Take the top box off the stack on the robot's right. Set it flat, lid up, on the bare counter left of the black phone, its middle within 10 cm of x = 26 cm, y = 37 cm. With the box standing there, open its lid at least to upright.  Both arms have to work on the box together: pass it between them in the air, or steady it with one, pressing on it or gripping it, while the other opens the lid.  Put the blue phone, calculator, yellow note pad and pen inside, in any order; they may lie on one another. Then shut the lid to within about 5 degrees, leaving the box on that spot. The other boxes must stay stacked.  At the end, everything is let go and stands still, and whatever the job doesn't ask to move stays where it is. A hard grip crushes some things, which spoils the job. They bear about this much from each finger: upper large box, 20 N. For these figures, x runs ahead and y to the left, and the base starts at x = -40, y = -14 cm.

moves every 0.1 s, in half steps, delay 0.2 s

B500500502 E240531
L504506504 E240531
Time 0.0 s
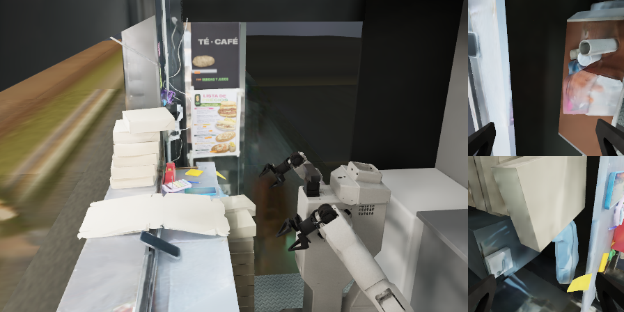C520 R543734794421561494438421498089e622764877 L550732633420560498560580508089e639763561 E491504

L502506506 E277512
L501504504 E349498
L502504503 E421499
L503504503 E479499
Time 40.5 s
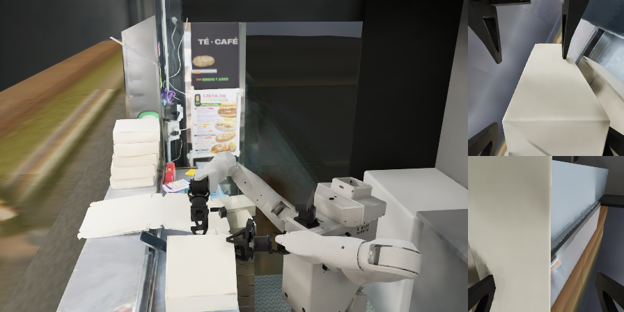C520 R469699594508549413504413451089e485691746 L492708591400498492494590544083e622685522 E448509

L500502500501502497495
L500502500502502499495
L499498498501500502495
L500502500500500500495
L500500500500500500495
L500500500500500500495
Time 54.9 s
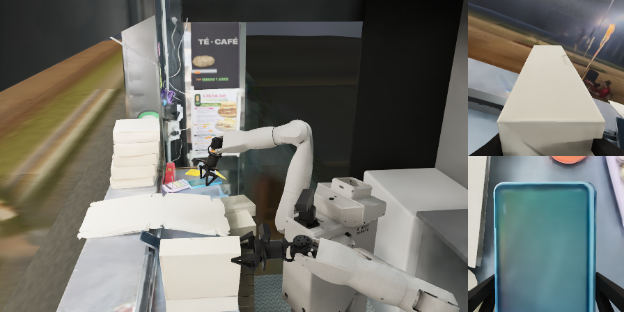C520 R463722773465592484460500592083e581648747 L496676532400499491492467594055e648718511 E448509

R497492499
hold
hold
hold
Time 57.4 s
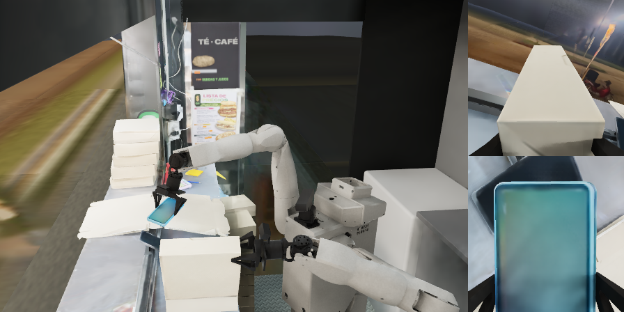C520 R432703637475594477407482531083e536643709 L496676532400499491492467594055e648718511 E448509

R562518334495474491500e448520451
R567514347493476492500e451522454
R571510363492476490500e457522458
R567506381492480490500e460520461
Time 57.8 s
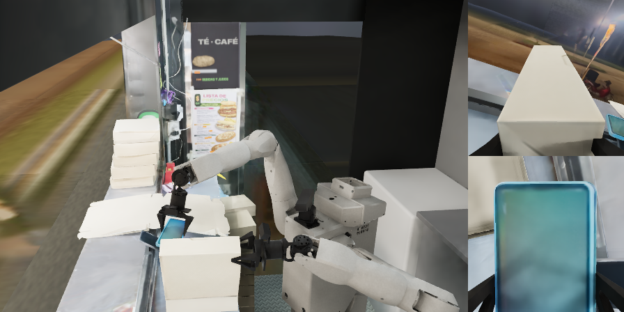C520 R446706600486594469401489511083e525646698 L496676532400499491492467594055e648718511 E448509

R563504400492482490500e464520466
R560502416492484490500e471518472
R550498433493488492500e475516477
R541494449495492493500e480514482
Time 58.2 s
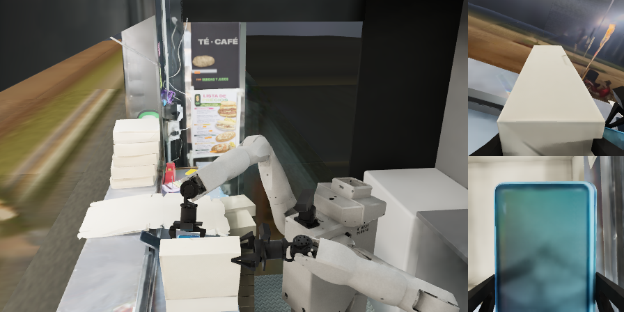C520 R461707578497593463400496497083e519650691 L496676532400499491492467594055e648718511 E448509

R529494464496494495500e485510488
R514494480e492506495
R502496495e497502499
R498496501
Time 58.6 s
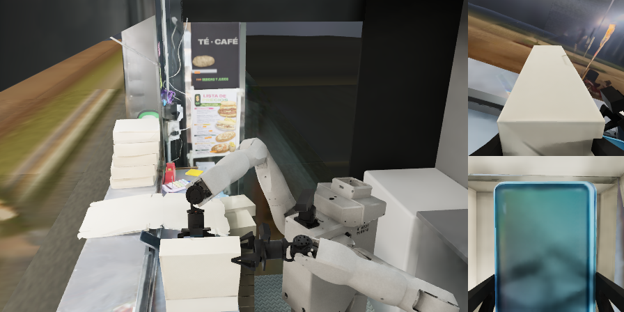C520 R468707570503592461400499492083e516652688 L496676532400499491492467594055e648718511 E448509

R496494501
R499494503
R499494503
R499494503
R499494503
R498496501
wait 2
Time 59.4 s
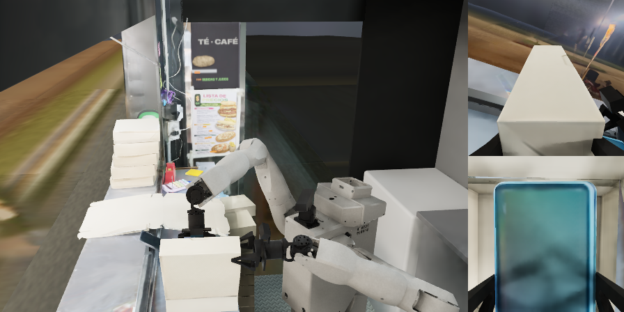C520 R468707570502592460400499492083e516652688 L496676532400499491492467594055e648718511 E448509

hold
R499540496500498500500e498502494
R498632494e498506477
R503708501e498508460
R514698510507500495500e497510456
R521610505506498493500e497508469
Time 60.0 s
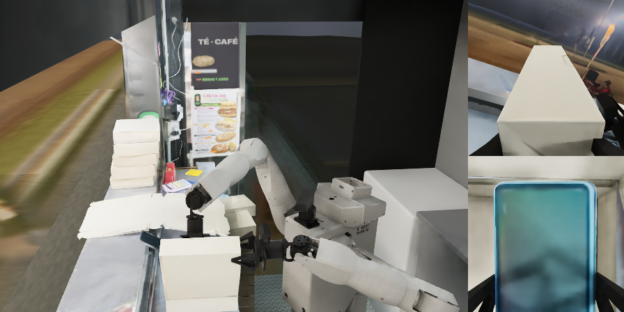C520 R464723569499590457400496494083e516652686 L496676532400499491492467594055e648718511 E448509

R513524495
R508496493
R506500498
hold
